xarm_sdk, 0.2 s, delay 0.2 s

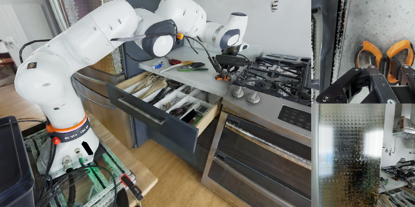R 818 -183 14, 20 6 -98, -32 95 0, 28. Camera -57 -517 426, 55 60 -58, 73 -69 -2
arm.set_servo_cartesian([817.7, -182.7, 14.1, -179.7, 11.9, -161.2])
arm.set_gripper_position(271)

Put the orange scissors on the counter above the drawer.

arm.set_servo_cartesian([817.7, -182.7, 14.1, -179.8, 11.9, -161.3])
arm.set_gripper_position(437)
